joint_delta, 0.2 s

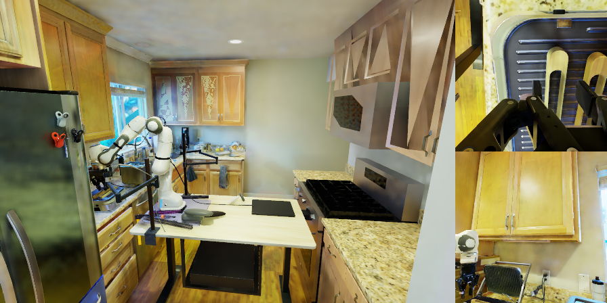R joints 1 -8 18 -143 -2 134 105, 434 136 158, 1 -7 -100, 100 8 0, 38. Camera -694 1546 772, 12 -97 -20, -99 -12 0

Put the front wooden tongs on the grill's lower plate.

R507393497522535372469499
